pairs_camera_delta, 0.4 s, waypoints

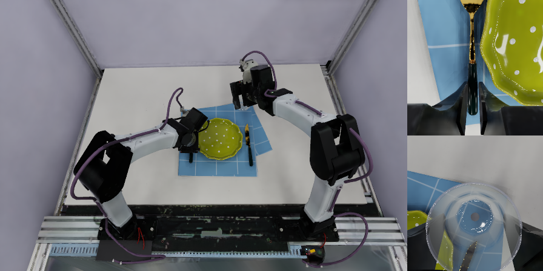R 161 -153 933, -26 -32 91, 93 -32 15, 81. L -49 55 922, 8 9 99, 100 0 -8, 13. Camera 860, -3 -50 -87

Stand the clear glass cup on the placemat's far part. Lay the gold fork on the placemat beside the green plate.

R: position x=+9 y=+17 z=+38 rotation rx=-2.9 ry=+1.4 rz=+0.6 grip=-11 | L: position x=-11 y=+8 z=+2 rotation rx=-1.2 ry=-3.2 rz=+0.2 grip=-13
